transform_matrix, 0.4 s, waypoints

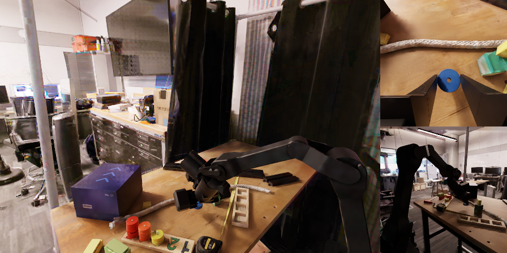R 458 -40 50, 49 -35 -80, -58 -82 0, 34. Camera 158 447 480, 54 -80 -25, -83 -56 -1
matrix: 0.651 -0.578 0.492 0.458 -0.463 -0.816 -0.347 -0.040 0.602 -0.002 -0.799 0.050; gripper: 0.034

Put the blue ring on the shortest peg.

matrix: 0.814 -0.168 0.556 0.443 -0.136 -0.986 -0.098 0.034 0.565 0.004 -0.825 0.046; gripper: 0.030
